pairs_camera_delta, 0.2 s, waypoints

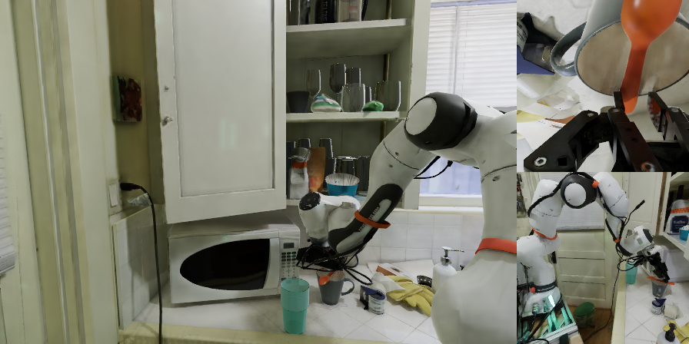R 273 339 1016, 36 74 57, -80 -7 60, 30. Camera 573, -1 -99 -11

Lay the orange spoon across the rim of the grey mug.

position x=-6 y=-27 z=-54 rotation rx=-0.6 ry=+0.2 rz=-0.5 grip=+22
